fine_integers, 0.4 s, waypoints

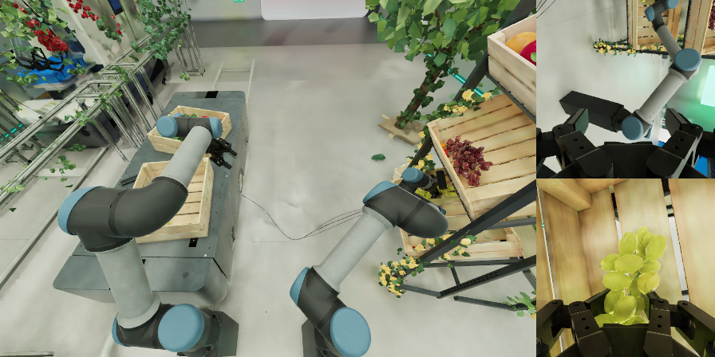R 644 -911 61, 11 -82 -56, -94 10 -33, 33. L 573 154 349, -38 -80 -47, -11 -46 88, 85. Camera -53 -35 978, 65 4 -76, 3 -100 -3
64355,-91090,6081,14644,-19377,11180,3271,57288,15441,34871,20419,-3607,-3335,8473

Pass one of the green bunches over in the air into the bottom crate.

64366,-91096,6073,14653,-19408,11127,676,57269,15433,34878,20440,-3611,-3318,8490
